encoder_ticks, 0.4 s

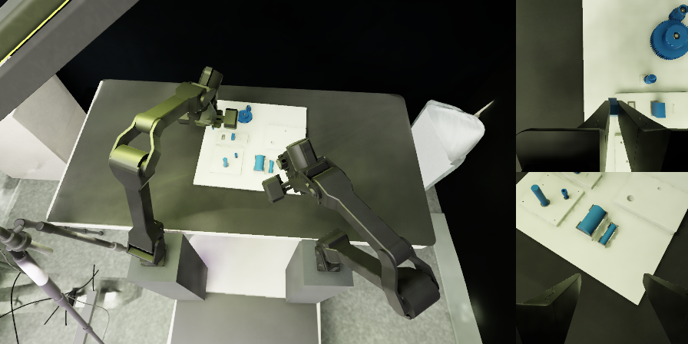R joints 31 52 37 -41 2 3, 210 -129 113, 50 26 -83, 47 -88 0, 60. L joints -20 111 84 -42 -5 -13, 425 116 78, 37 -3 -93, -10 -100 0, 5. Camera -190 -45 887, 47 0 -88, 3 -100 1
2401,2638,2464,1585,2070,2082,60,1822,3311,3005,1571,1989,1900,5

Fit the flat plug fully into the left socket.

2348,2561,2445,1539,2050,2051,60,1749,3266,2877,1650,1963,1822,0
